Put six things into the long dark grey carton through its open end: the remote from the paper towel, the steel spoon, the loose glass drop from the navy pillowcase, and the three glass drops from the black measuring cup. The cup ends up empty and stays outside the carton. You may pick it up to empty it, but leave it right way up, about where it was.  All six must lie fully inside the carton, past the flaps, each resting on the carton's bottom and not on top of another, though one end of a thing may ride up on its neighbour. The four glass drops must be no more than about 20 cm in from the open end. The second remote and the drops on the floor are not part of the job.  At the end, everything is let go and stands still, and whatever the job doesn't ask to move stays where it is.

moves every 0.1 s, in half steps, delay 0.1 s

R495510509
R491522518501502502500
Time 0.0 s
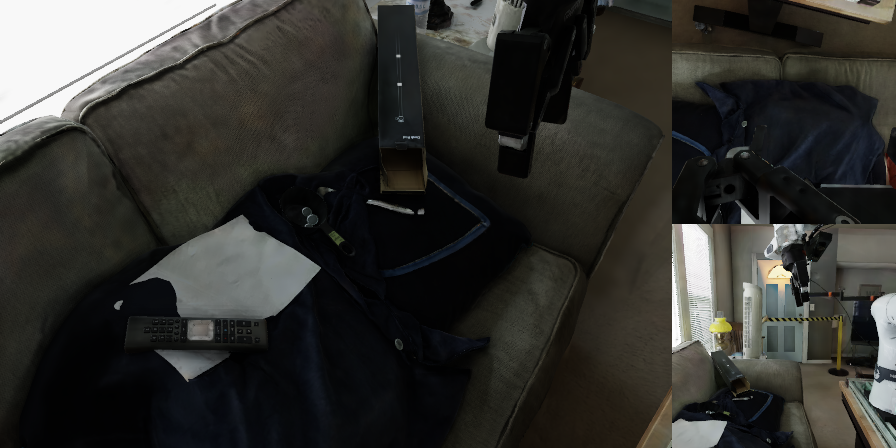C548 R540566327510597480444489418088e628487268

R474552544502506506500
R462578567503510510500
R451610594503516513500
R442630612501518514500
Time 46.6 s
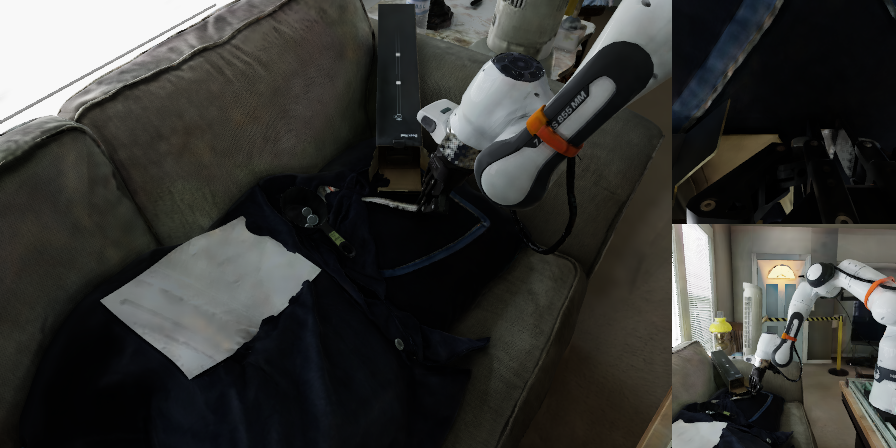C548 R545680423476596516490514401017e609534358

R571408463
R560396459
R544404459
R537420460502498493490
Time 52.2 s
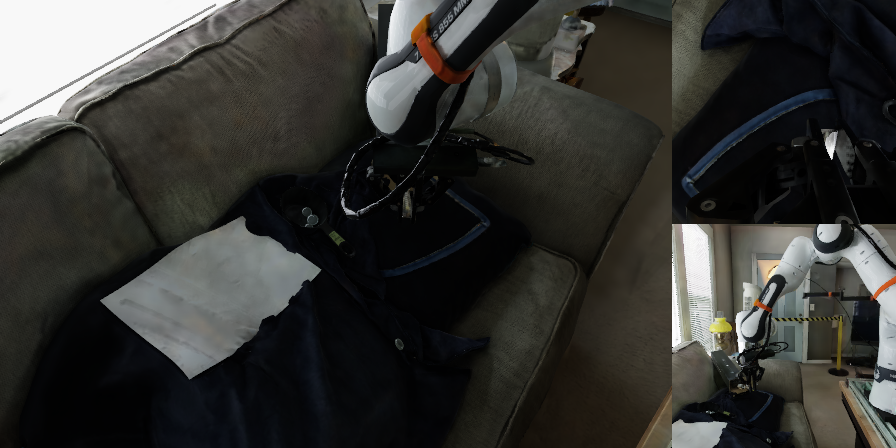C548 R531659396502599486400503508017e577511334

R502520522490498500490
R506514523494498499490
R510514525497498497490
R512520534505496496490
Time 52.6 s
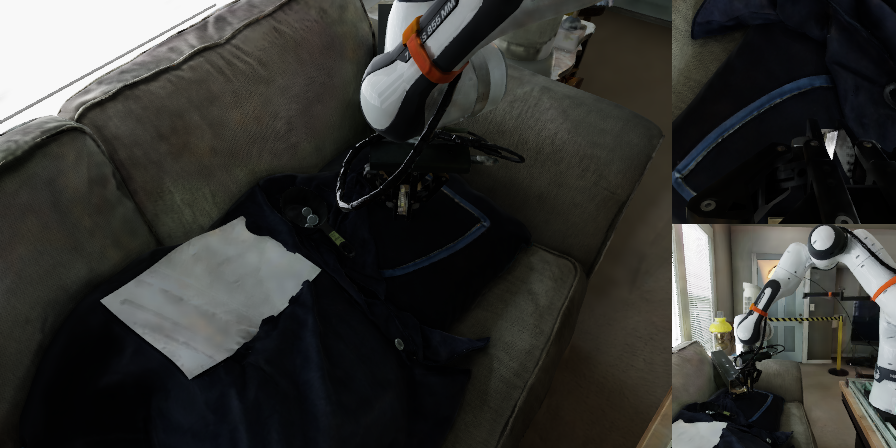C548 R531661400501599486400502508017e576514337

R513528541512496496490
R514538555522496495490
R516546567529494494490
R517550571535496495490
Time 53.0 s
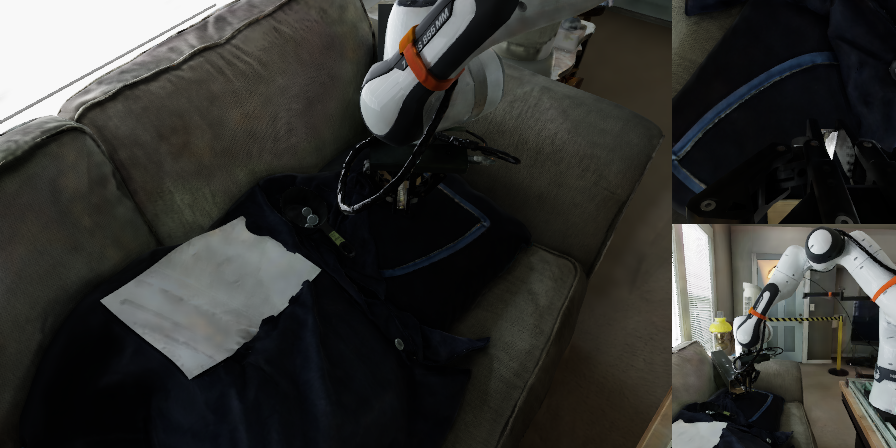C548 R531664408502600495400502507017e573518338

R515552573536498494490
R516548567533498493490
R514544561532498495490
R512536550525498495490
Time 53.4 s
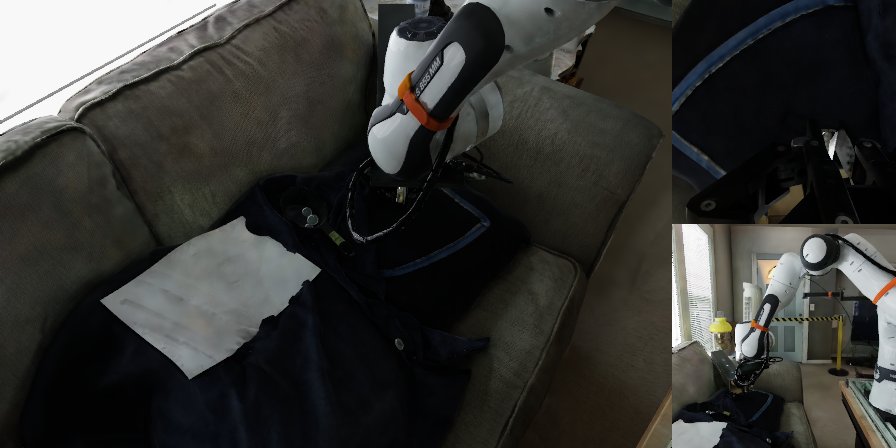C548 R532670418503599513400502507017e568523339

R512528537517500496490
R512520524509500495490
R513512516
R512508511
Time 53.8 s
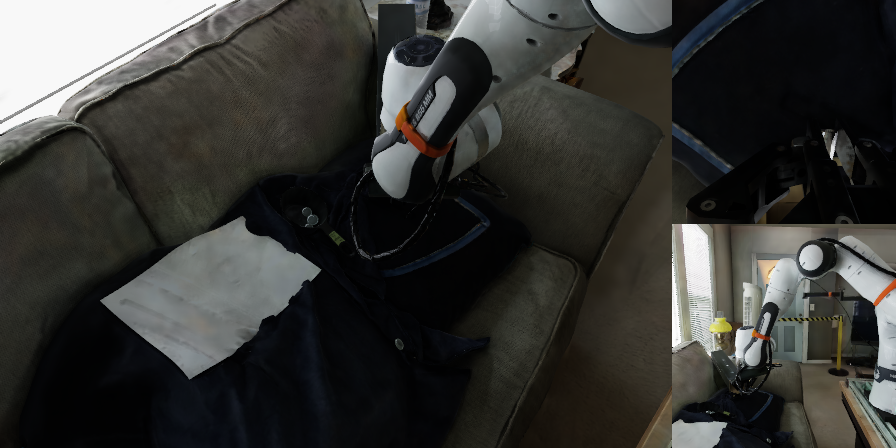C548 R532673422504598520400503507017e565526339

R512508508
R512508506500500497514
R513510503500500497512
R511510501504500499512
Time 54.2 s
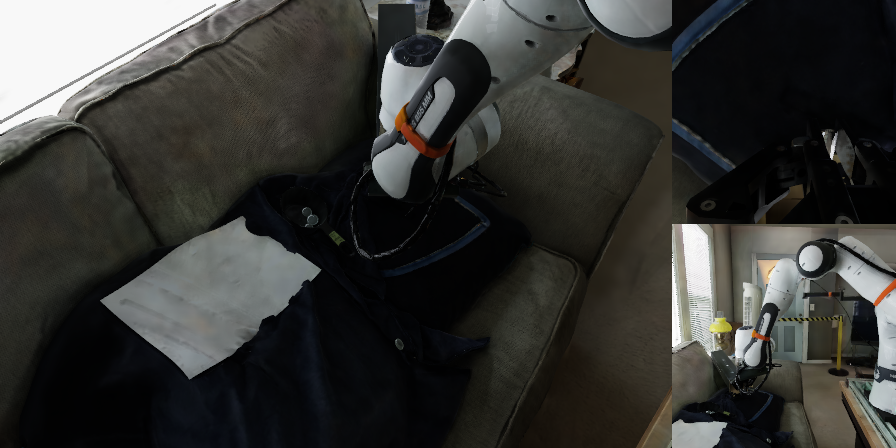C548 R532673422505598521400503506023e564527339

R508508501509500498505
R505508496522500498500
R502506490533500496500
R500506482546498496500
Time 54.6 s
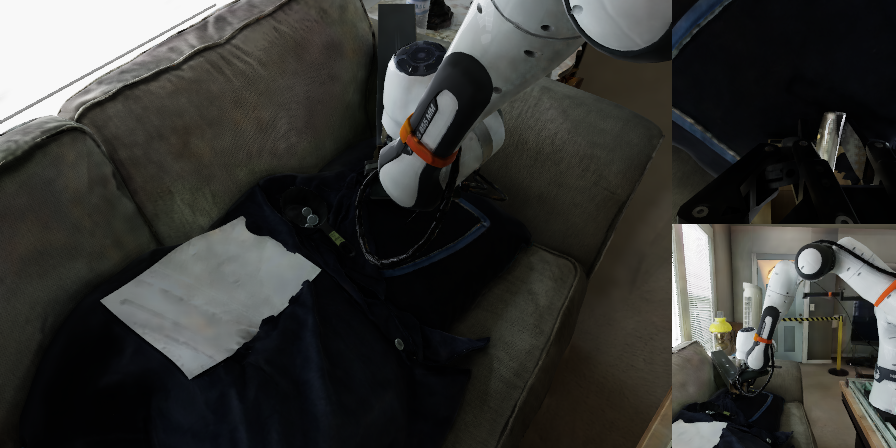C548 R533673425505595530400503507029e559530335

R499506477553498495500
R504504479559498496500
R509502485563500495500
R512502493566500495500
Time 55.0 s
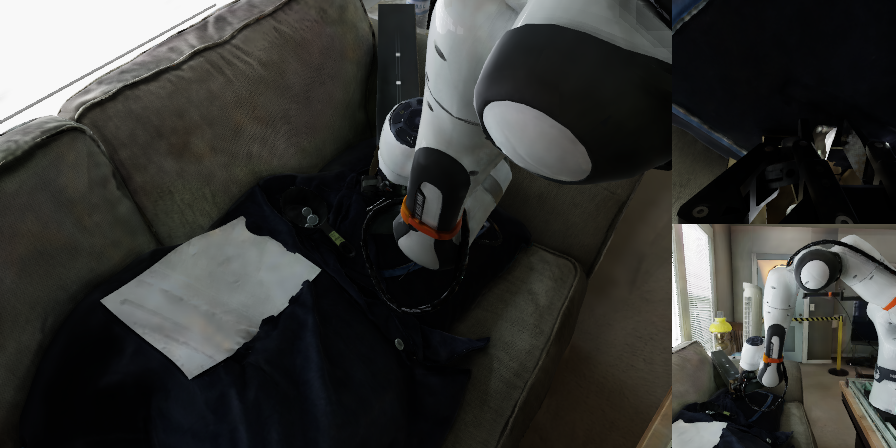C548 R532674422506584555400503506029e542541318

R514500501567498494500
R515500506566498495500
R517498512563498495500
R520494515550498495500
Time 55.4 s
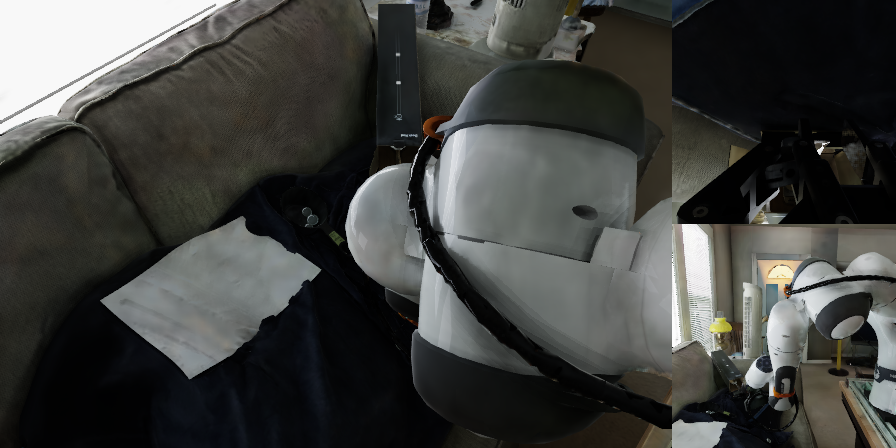C548 R531675420507567574400503507029e530562297

R515494519539498497500
R515492521524498498500
R519492523513502500500
R522492521506504501500
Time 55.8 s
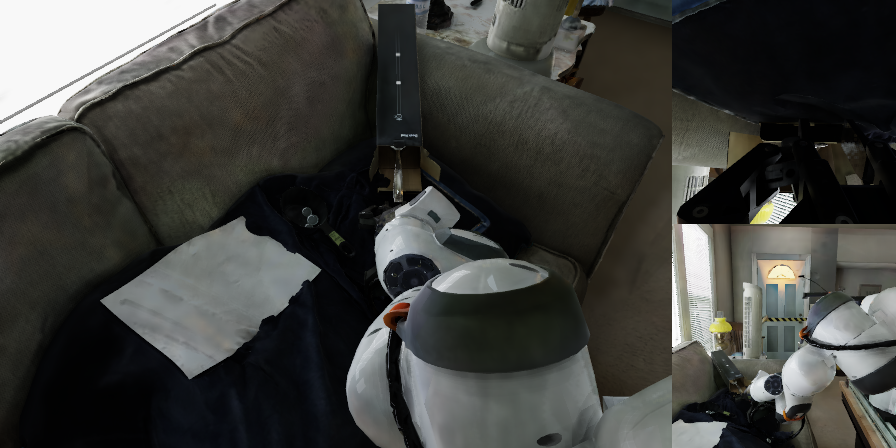C548 R531675420506552585400504505029e530583281

R521490516504506502500
R520492512501506502500
R519498508
R515502503
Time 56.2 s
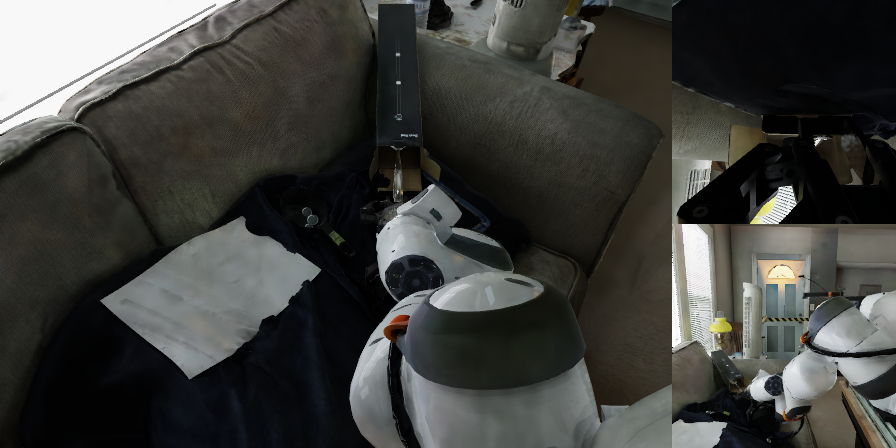C548 R532674422506550587400502506029e530585281

R511504501
R506504498
R501506494
R499506493
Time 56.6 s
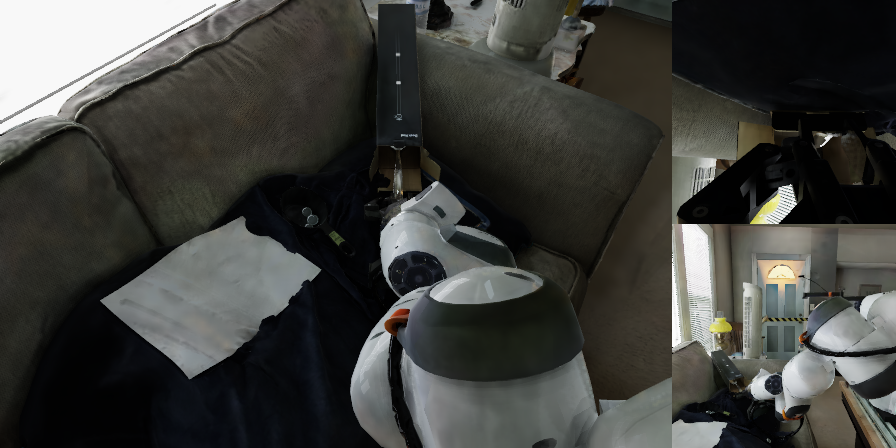C548 R534673423507549587400503507029e530585282

R499506493
R499504496
hold
hold
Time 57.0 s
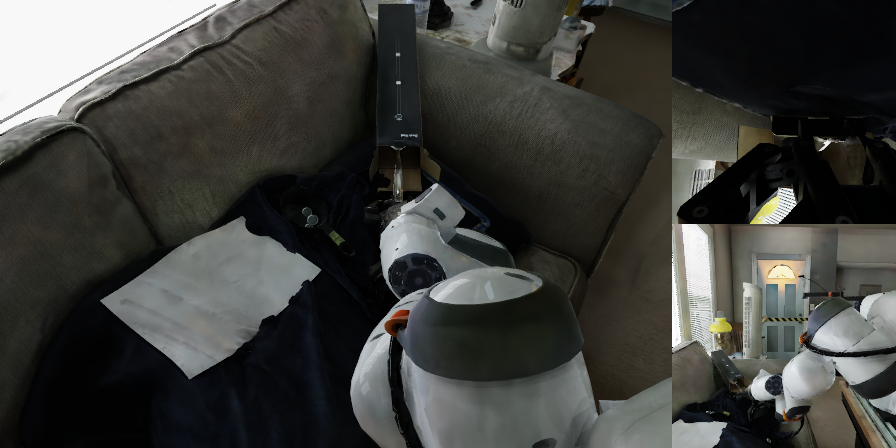C548 R534674423507550586400503506029e530585282

hold
hold
R502498499500500500471
R502498499500500500471
R502500499500500500473
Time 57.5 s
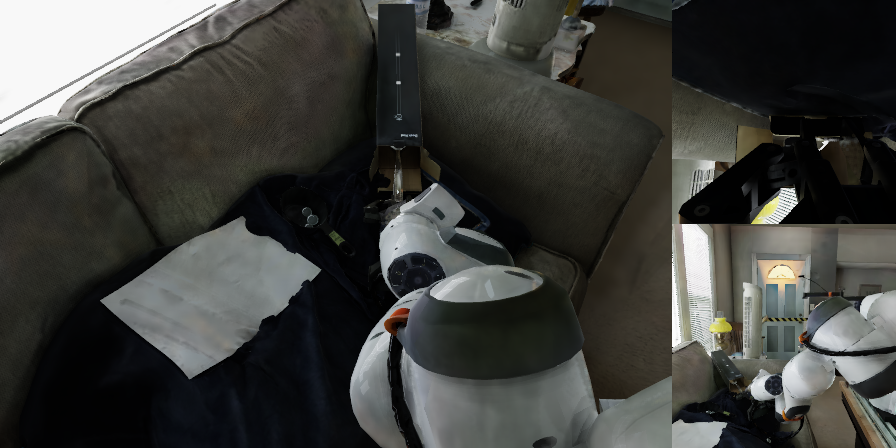C548 R533674423507550586400503506022e530585282

R502500499500500500483
R502500499500500500484
R502500499500500500484
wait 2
R502496499497500500490
R501494502494500499490
R501484507488500502490
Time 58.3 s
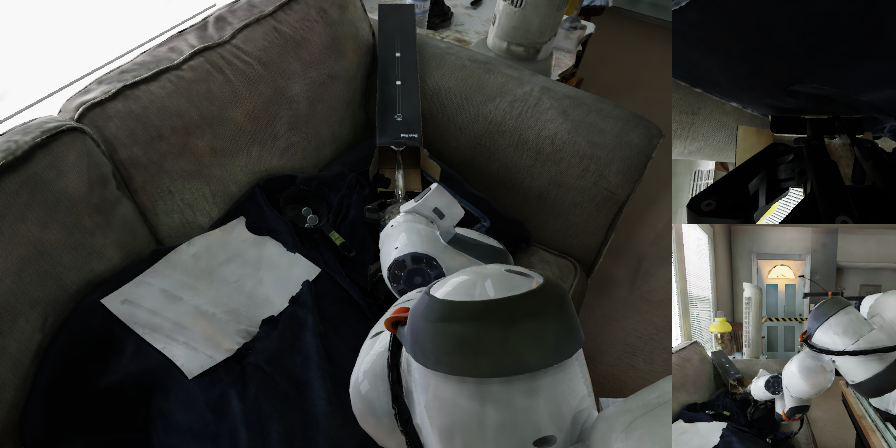C548 R533674423507550586400503507016e530583283

R502478512483500501490
R501472523480500501490
R500470531481500502490
R498476542487498503490
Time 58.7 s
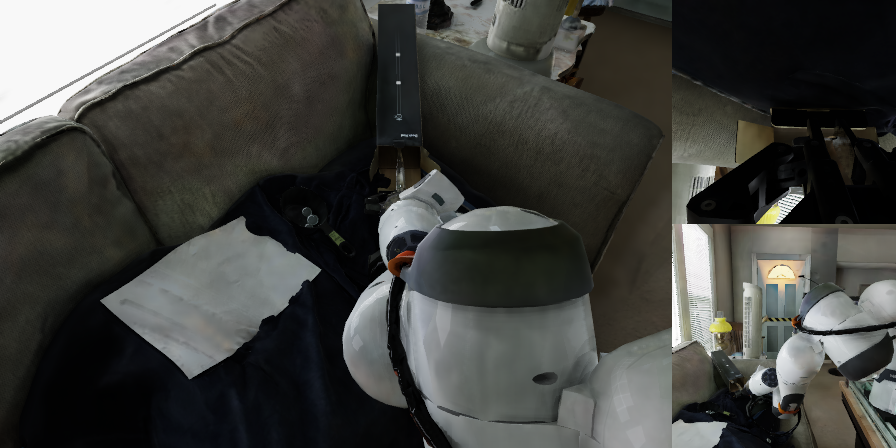C548 R534671426508556582400504508016e529575290

R496484549491498502490
R493498555498496501490
R488510559504494499490
R487518560509492498490
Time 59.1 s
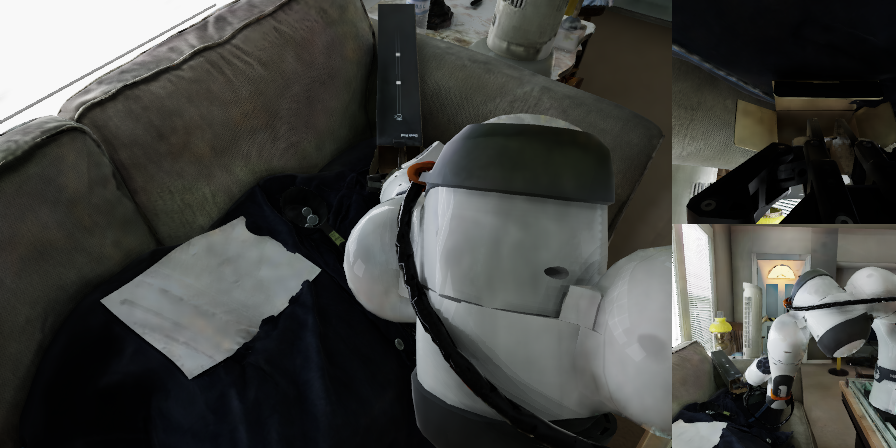C548 R534668433508558581400502509016e529568299

R488522564510492497490
R489524566515490496490
R492522569516490495490
R492520566516490495490
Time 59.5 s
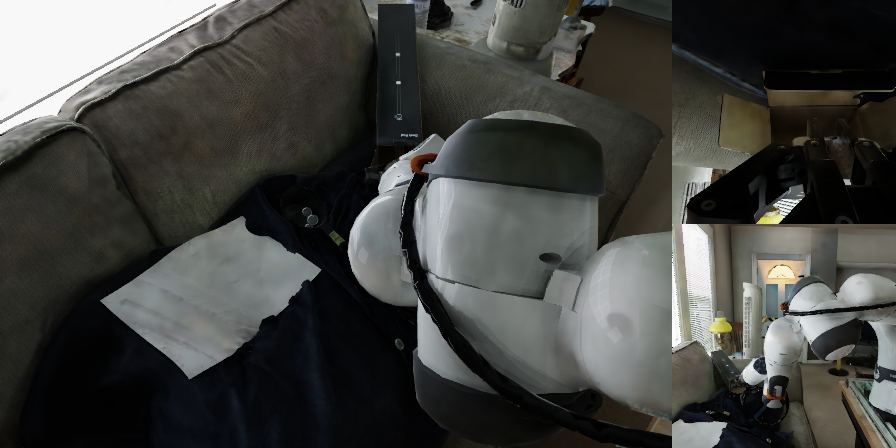C548 R534669439507557582400502508016e531572303

R491520562515490496490
R489518556515490496490
R487516554514492499490
R487514547512492498490
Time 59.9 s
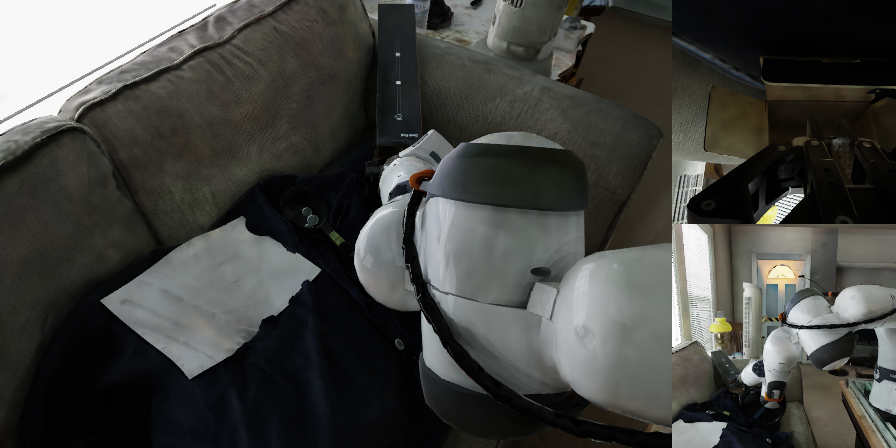C548 R534670447507553585400504506016e533579307

R487512541512492498490
R488510533510494500490
R487510526507494499490e514540511
R487510519507494499490e511534507
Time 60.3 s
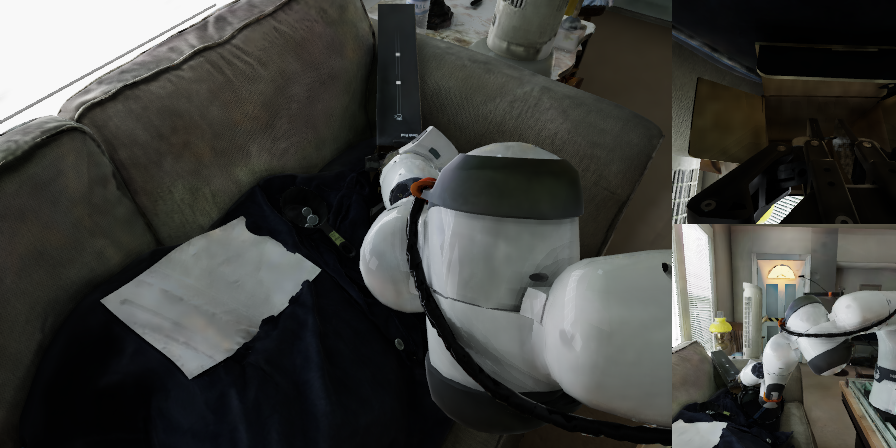C548 R534670451506550586400503505016e534583309

R486510511506494498490
R487514506504494499490
R487516503503494497490
R488518502502494499490
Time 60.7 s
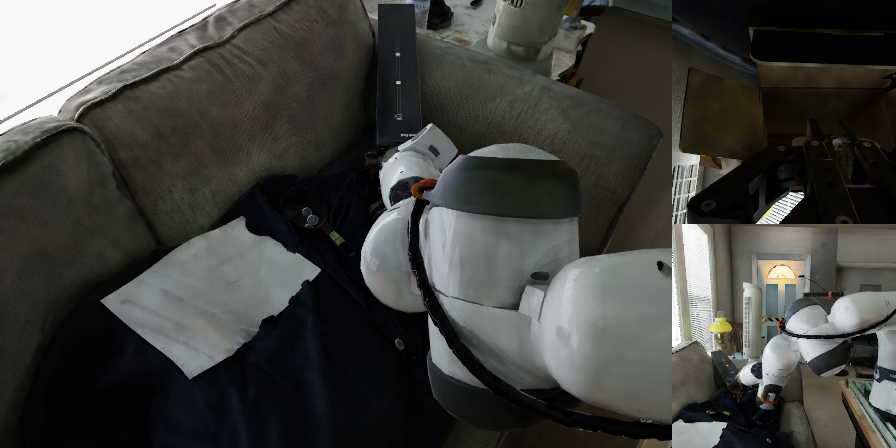C548 R534670453505549587400503505016e535584310

R490516500502494499490
R491514502
R491508502
R491502502
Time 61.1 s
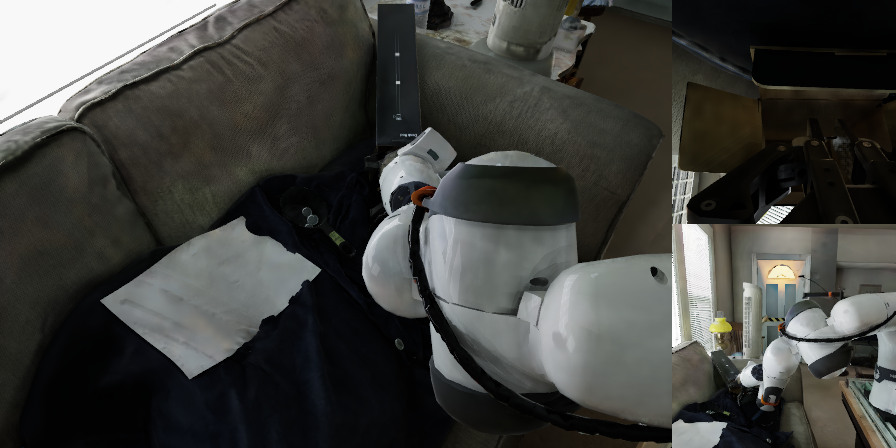C548 R534672453505549587400504503016e535586310

R491500502
R491498502
R491498502500500500514
R493498501500500500507
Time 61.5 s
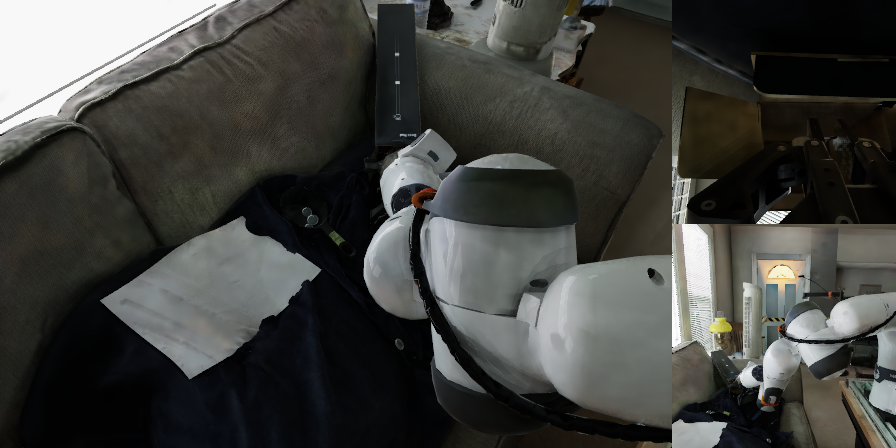C548 R533672453504548587400504502016e535586310

R497498500500500500507
hold
hold
R504498499
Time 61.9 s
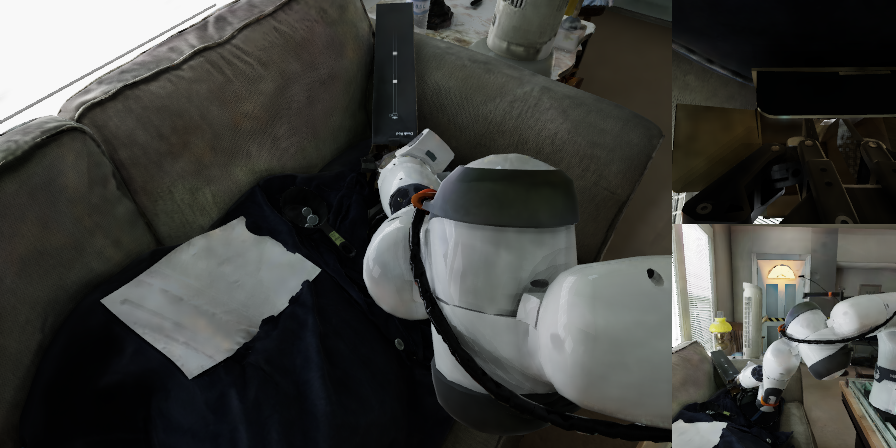C548 R532672453503548588400503502023e535586310

R504498499
R504498499
R504498499
R504498499
R504498499
R504498499
R504498499
R503496495
R502492490497502500500
R501484473492502499500
R500474456487502500500
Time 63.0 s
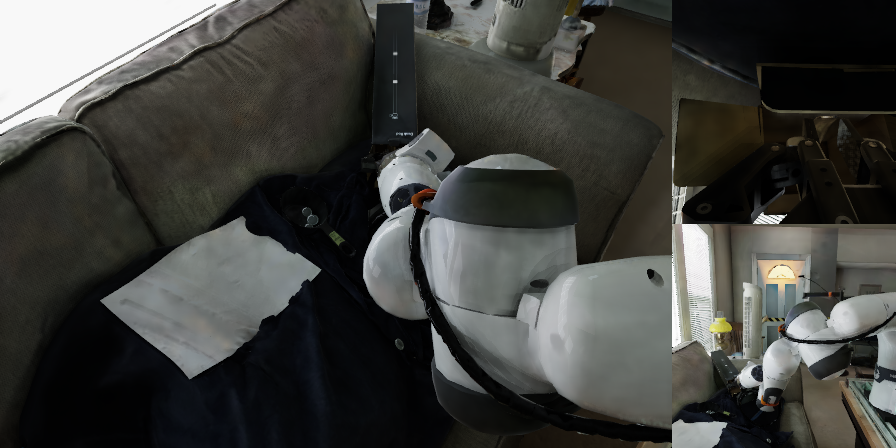C548 R532672453503548587400504502023e535584310

R495460427477502501500
R490450402470504504500
R489444375459510507500
R488440355451514509500
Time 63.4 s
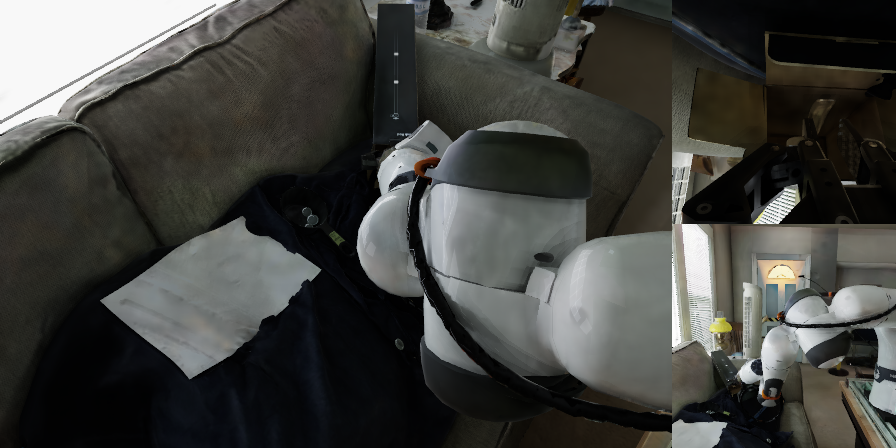C548 R532666447504555583400504503023e533571309

R492456339443524515500
R494472325438534519500
R493498315440546528500
R492518310444554533500
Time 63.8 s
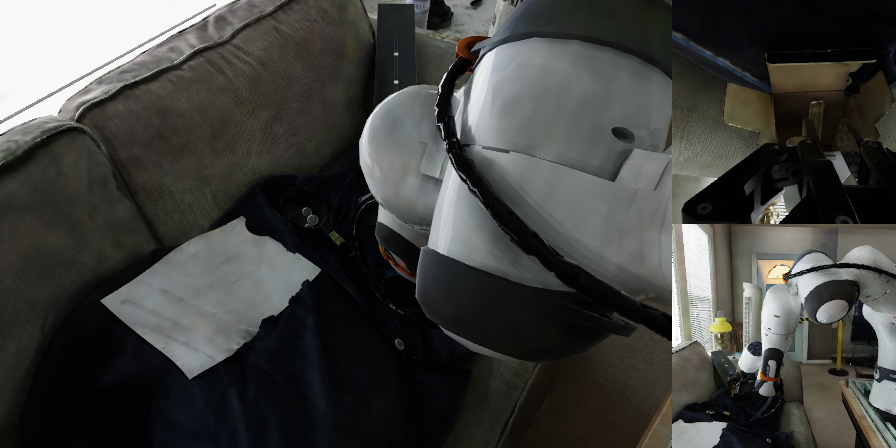C548 R531661432510570571401499516023e533549306

R495534310449562536500
R499542312452568536500
R500546319455570537500
R499546325456570538500
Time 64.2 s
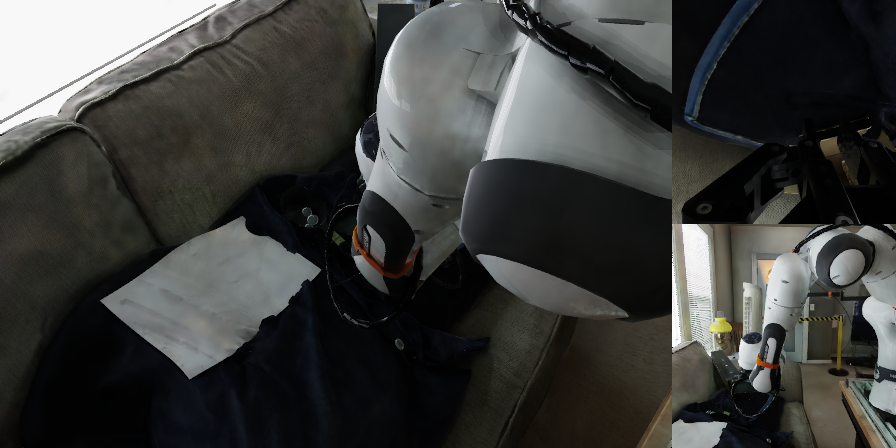C548 R531667407517587546414490550023e538532303

R496546330458572537500
R493546333458572540500e544436526
R491544337458572540505
R490544338458572540505
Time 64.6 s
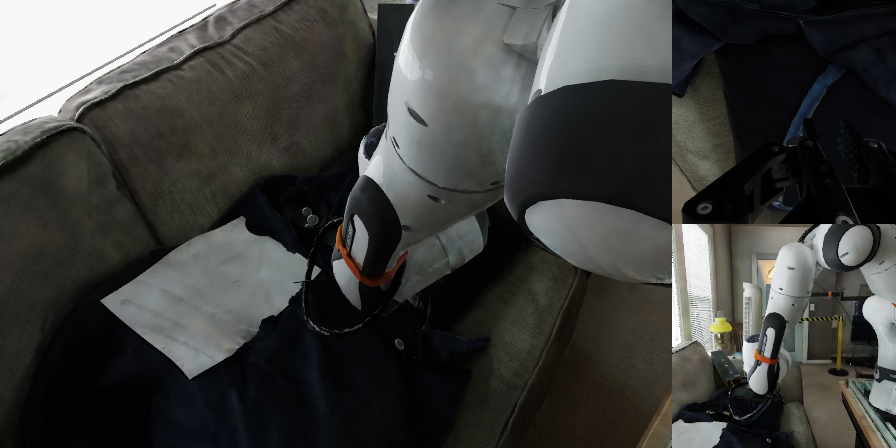C548 R532677385514596524439489578024e541526304

R490536351461568537505
R490530364464562535500
R489514395472548528500
R488504422479534522500
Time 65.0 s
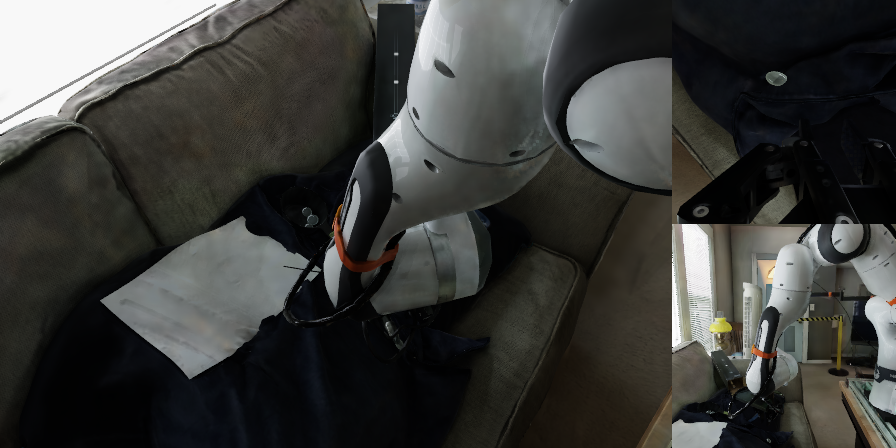C548 R532685366503600504469497595029e546523312

R489492452489520514500
R492486468495510509500
R494484477498502507500
R494484477
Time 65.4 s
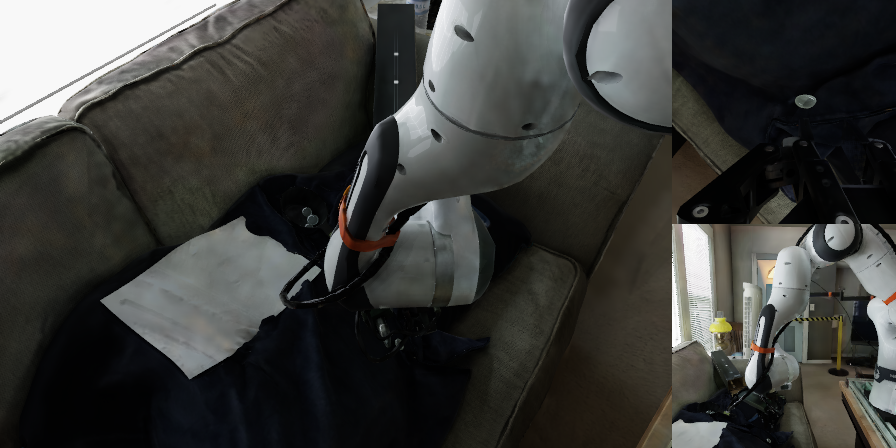C548 R531686363499600499477500597029e549522317

R495484478
R498484481
R499484486
R499488493
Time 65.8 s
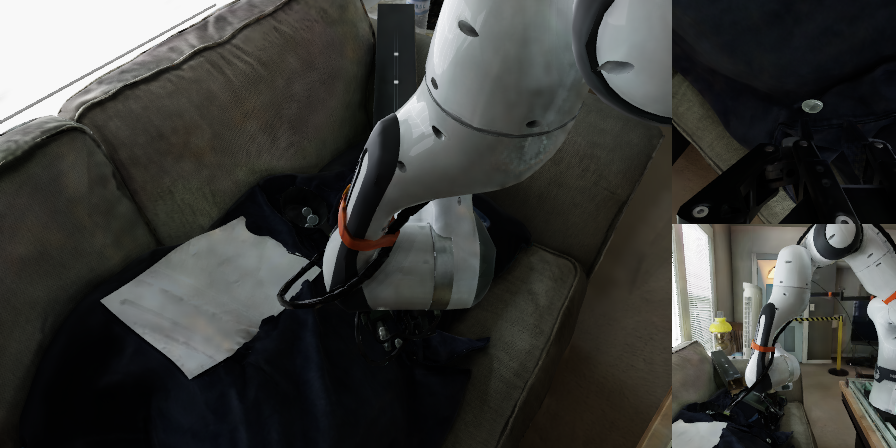C548 R530685361498600499477500597029e550521317

R500492497
hold
hold
R500504500
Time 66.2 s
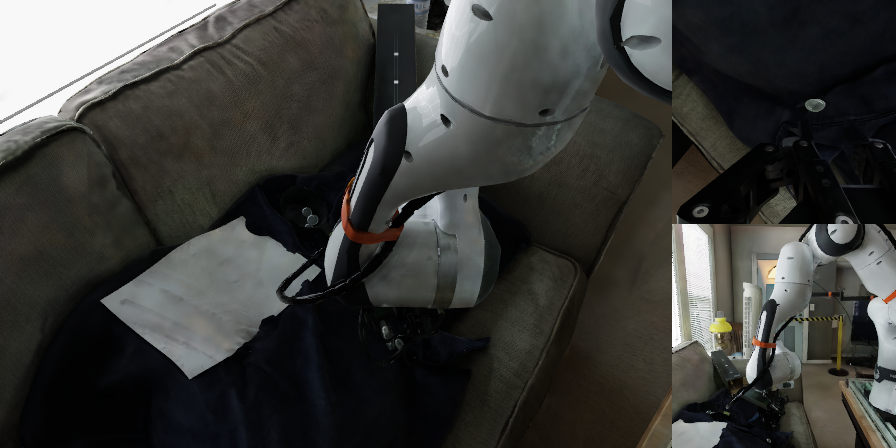C548 R531683360497600499476500597029e551519317

R500506500
R498506501
R498504501
R500504503
R500504503
R500504503
R500504503
R500504503
R500504503
R500504503
R500504503
R500504503
R497502503
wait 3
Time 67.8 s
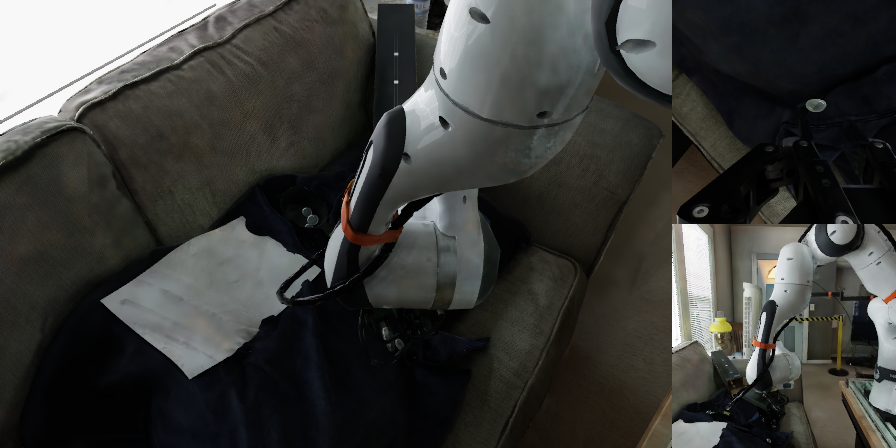C548 R530684360497600499476500597029e551520317

hold
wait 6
R502502499500498503500
R502502499501496504500
R503502497503488510500
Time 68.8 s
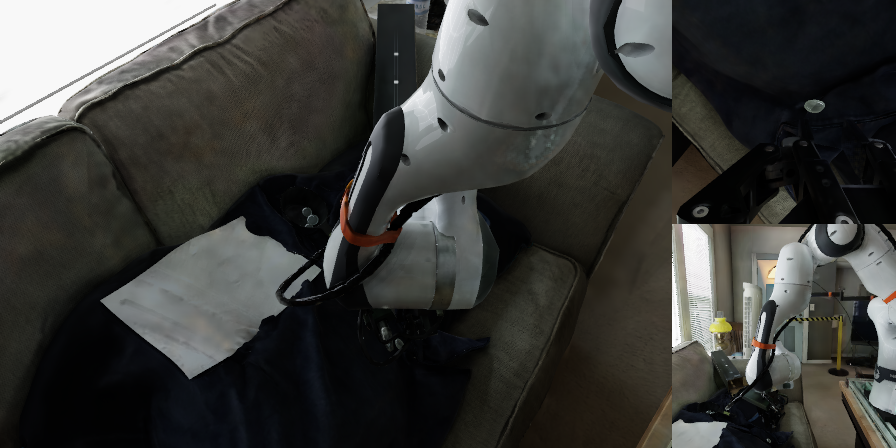C548 R530684361497600500476500597029e552520318

R503504497503480516500
R506504498505472522500
R508502501505466525500
R508500504506462529500
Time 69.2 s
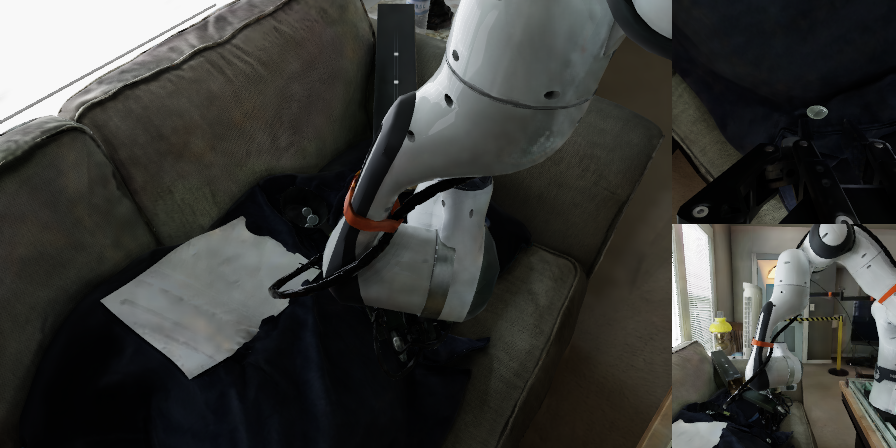C548 R530685359489599502467495594029e561522330

R507500505507460531500e712570681
R503500503507458533500e708578651
R497502500508458535500
R495502494509458534500
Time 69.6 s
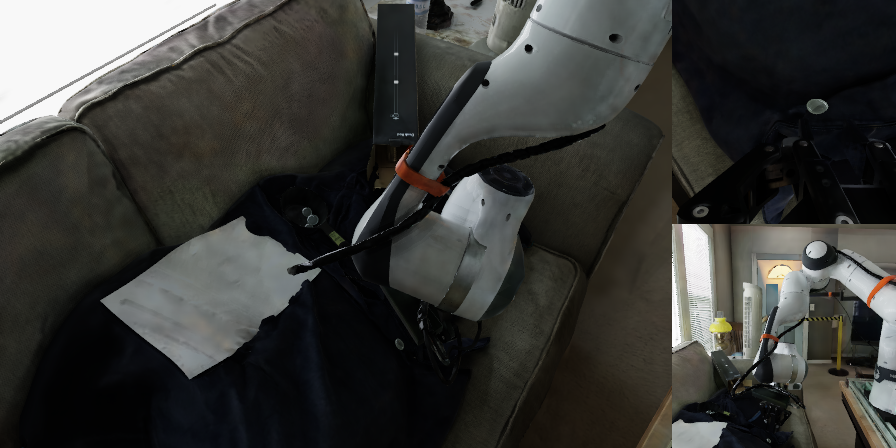C548 R533686361476597501451487586029e585530351

R490500490511458532500
R487496487511458532495
R487492490512458531495e613550524
R491490495511462530495e605542515
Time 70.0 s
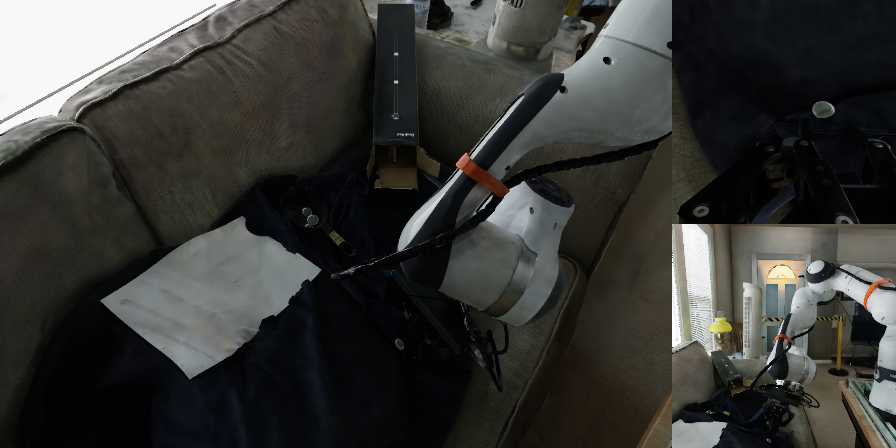C548 R533688360462593498438476575024e605540360

R492488496511466527500
R495490497508472522500
R493490495507478518500
R492488494503484513500
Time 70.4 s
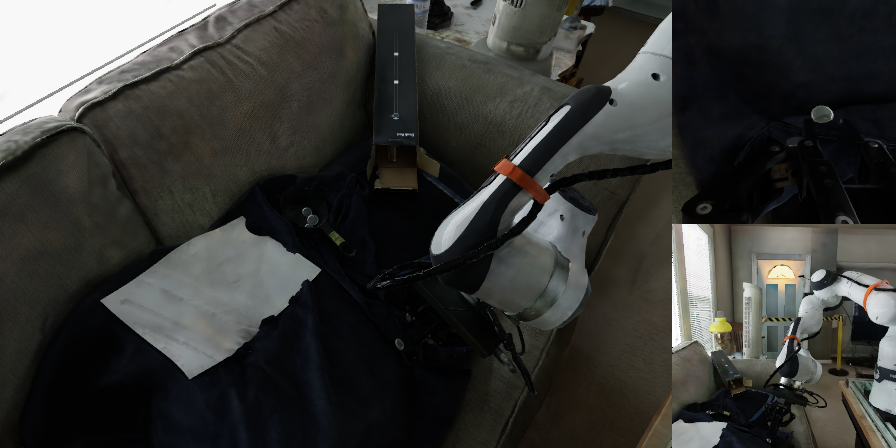C548 R533689360454589497433467566023e615545362

R491486495502488509500
R491484495502490506500
R490484498502492506500
R490484498502492506500
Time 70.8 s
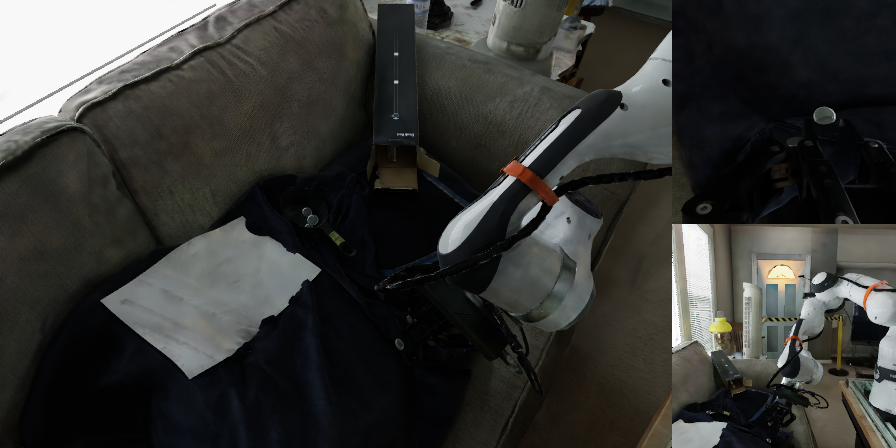C548 R533689359452588497432465564023e618546362

R493484498501494504500
R499488498
R502492499
R503494500
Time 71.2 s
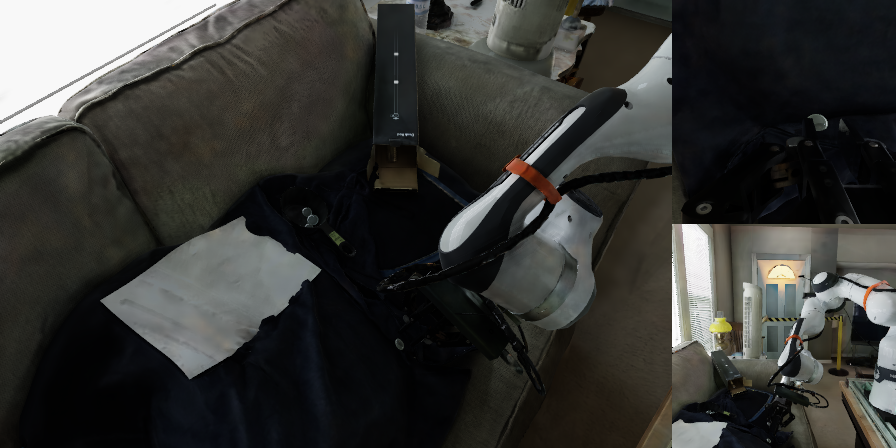C548 R532687359450587496431463562023e619546362

R503496500
hold
hold
hold
hold
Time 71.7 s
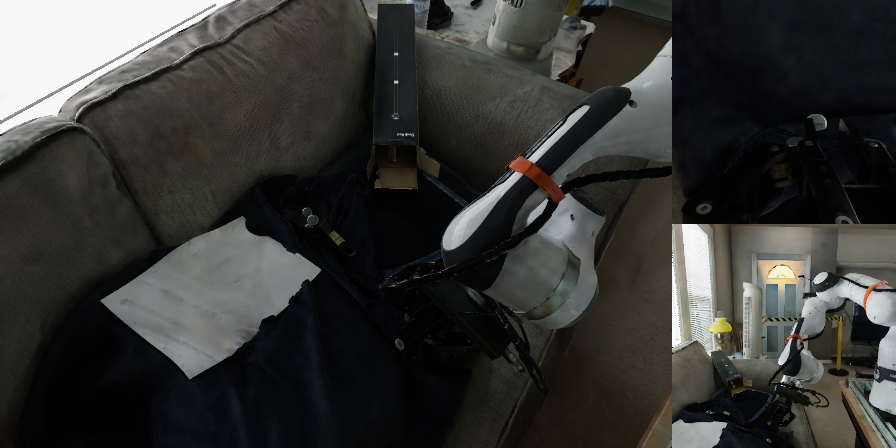C548 R532687359450587496431463562023e620546362

hold
hold
hold
hold
